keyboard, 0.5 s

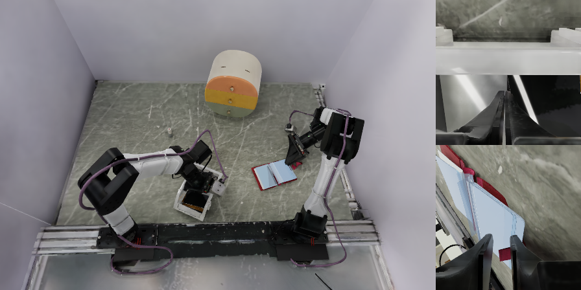R 333 917 476, -75 61 -27, 57 80 19, 18. L -26 917 336, 45 86 -22, -38 -3 -92, 0. Camera 938, 4 86 51, 100 -4 0

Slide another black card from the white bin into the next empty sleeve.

L> a7 r26 w3 i17 q1 l2 z4
